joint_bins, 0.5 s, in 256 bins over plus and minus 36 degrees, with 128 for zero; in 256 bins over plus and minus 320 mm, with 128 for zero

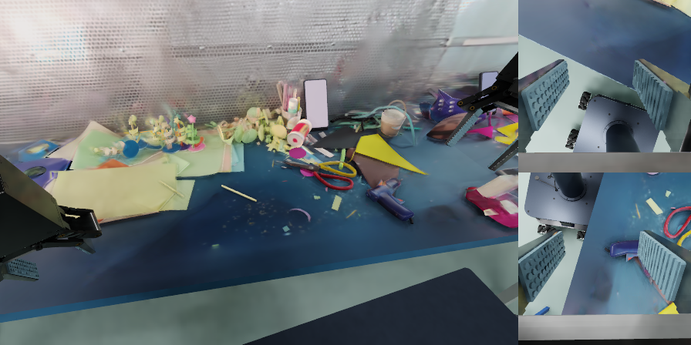R joints 39 8 -80 124 129 -79, 325 -464 206, -7 46 -88, 99 15 0, 65. L joints -54 60 -102 60 -106 89, 342 191 160, 36 11 -93, 31 -95 1, 57. Torso joints 0. Base. Head -16 42. Camera 104 -15 466, 71 -21 -67, -28 -96 0

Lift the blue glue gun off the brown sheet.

128 128 128 128 128 128 202 128 128 128 128 128 128 179 128 138 131 129 128 128
